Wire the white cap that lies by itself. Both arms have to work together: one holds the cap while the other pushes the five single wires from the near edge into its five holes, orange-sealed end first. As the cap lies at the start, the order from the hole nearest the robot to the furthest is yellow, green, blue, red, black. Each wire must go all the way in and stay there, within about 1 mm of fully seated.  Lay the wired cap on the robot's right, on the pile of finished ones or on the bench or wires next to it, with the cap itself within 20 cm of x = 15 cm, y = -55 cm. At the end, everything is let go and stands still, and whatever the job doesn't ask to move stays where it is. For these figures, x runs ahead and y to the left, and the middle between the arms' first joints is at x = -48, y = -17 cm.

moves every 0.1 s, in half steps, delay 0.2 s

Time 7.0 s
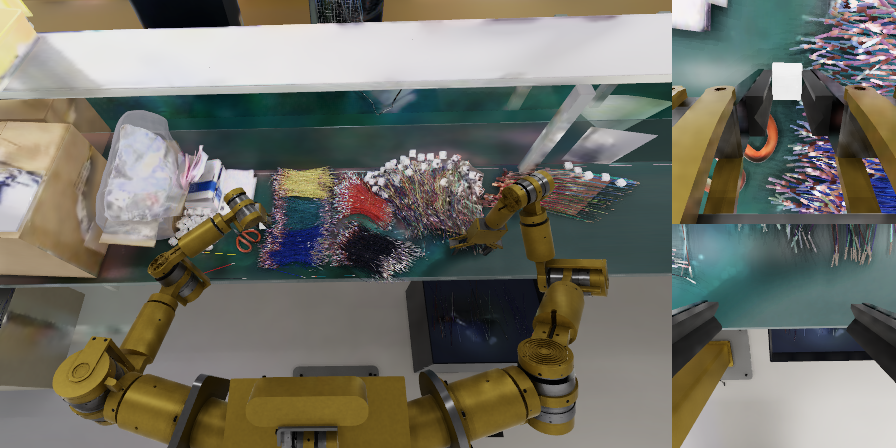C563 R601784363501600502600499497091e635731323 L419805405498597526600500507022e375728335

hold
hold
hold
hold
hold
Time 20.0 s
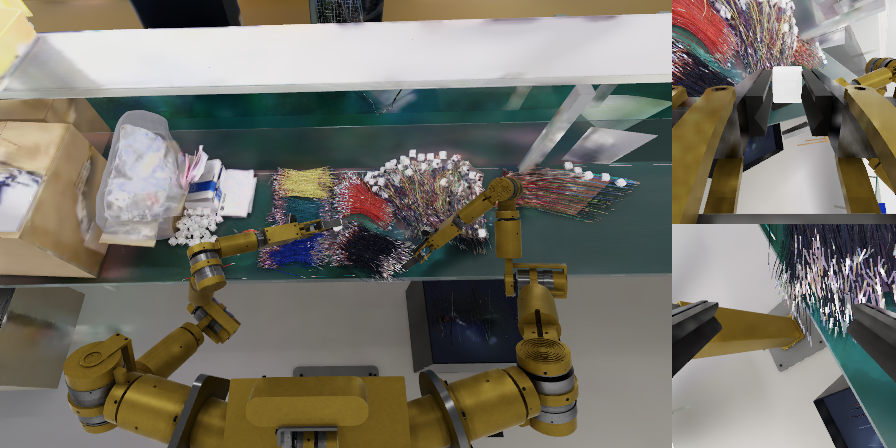C563 R545780355440576476540555573091e616744324 L492733368581543539552416486022e394753314

R411452492517474551500e458522493
R416448494518480553500e459522491
R423444496520484552500e458522489
R429442501520488552500e458520489
R434442505520490552500e458518489
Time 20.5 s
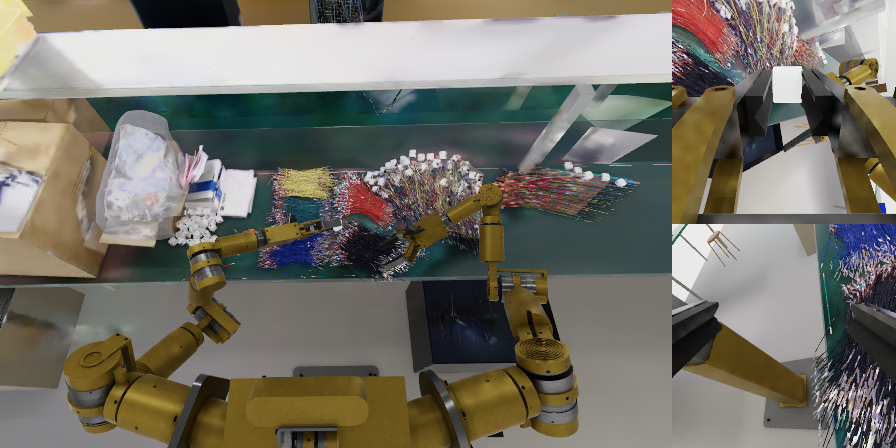C563 R522767353417546468493548588091e605750322 L492733368581543539552416486022e394753314

R444444508519496551500e458516489
R449444513520500548500e459516486
R456446515520502546500e462514487
R461448517519506544500e464512487
R467454522518510540500e466514486
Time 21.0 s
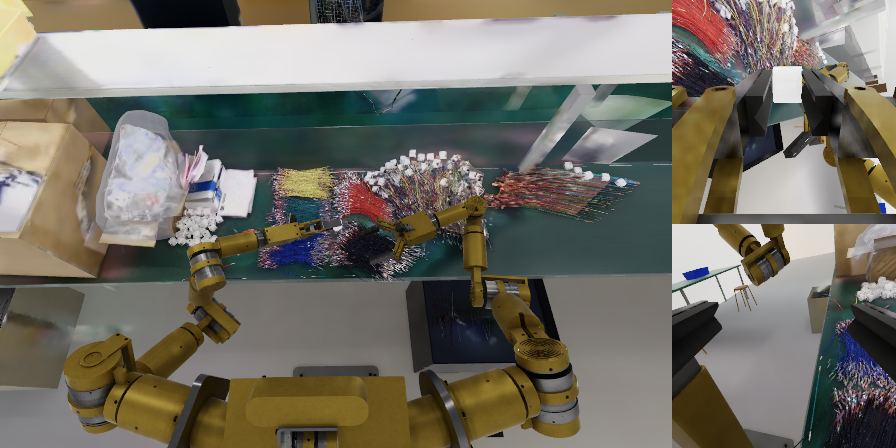C563 R507752356405511469472518594091e595754319 L492733368581543539552416486022e394753314

R473460522515512537500e468512486
R480464522513512533500e468510487
R484468520512512530500e471506489
R486472522511514526500e475506489
R488478521508514523500e477506489
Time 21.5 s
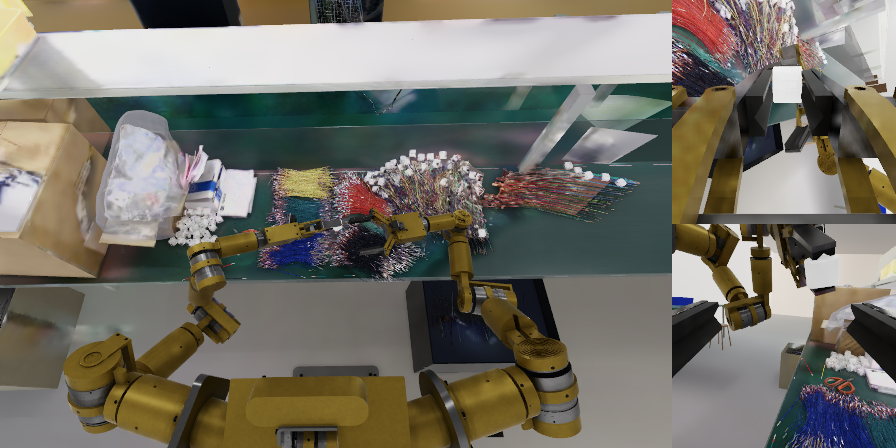C563 R500741362404482478479493597091e587757316 L492733368581543539552416486022e394753314

R491484518506512519500e480504492
R494488515506510517500e484502495
R496490514504508513500e489500497
R497492509503506508500e491500497
R497496505e495502497
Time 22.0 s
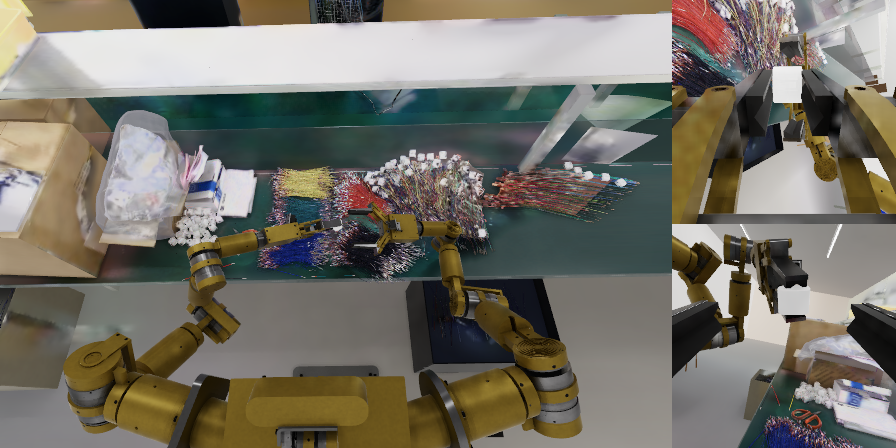C563 R498736367407465486492482598091e582758314 L492733368581543539552416486022e394753314

Re497500499
hold
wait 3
R487494498e491502497
R465482495e476502491
R460478494e473502490
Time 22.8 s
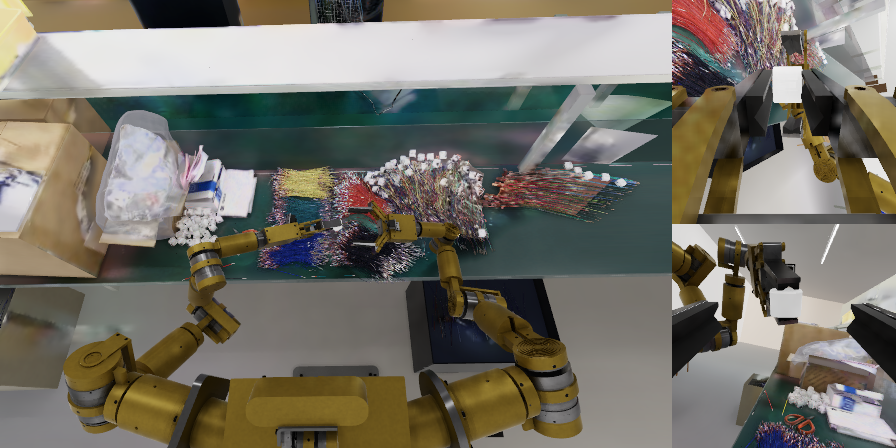C563 R497735368408463488495481598091e580759314 L492733368581543539552416486022e394753314

R477488495e485500494
R493498498
hold
hold
hold
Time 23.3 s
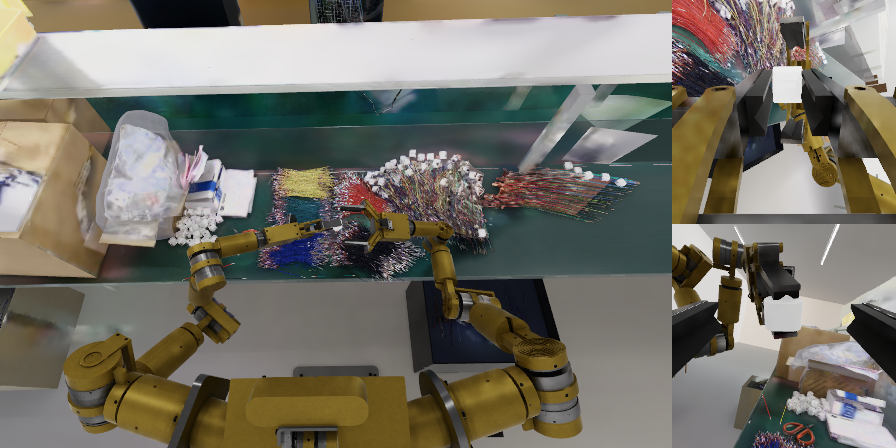C563 R491732367408463488495481598091e577759313 L492733368581543539552416486022e394753314

hold
R500500500500500500460
R500500500500500500460
R500500500500500500460
R500500500500500500460
R500500500500500500460
R500500500500500500468
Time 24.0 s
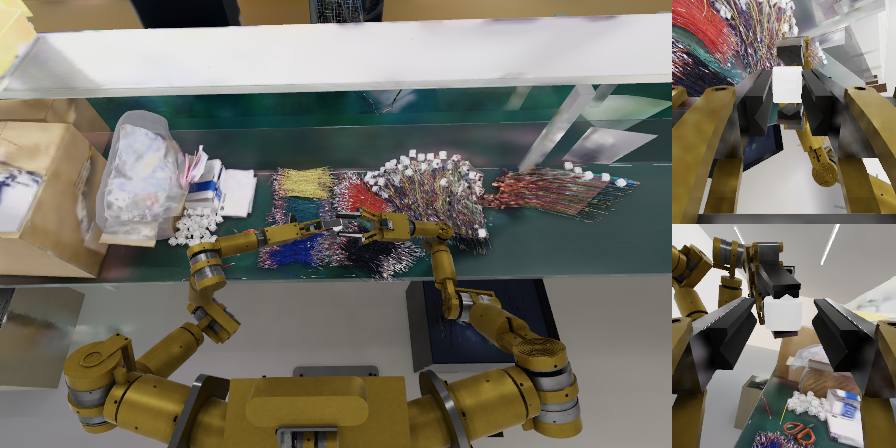C563 R491732367408463488495481598038e577759313 L492733368581543539552416486022e394753314

R500500500500500500472
R500500500500500500472
R500500500501500502472
hold
hold
hold
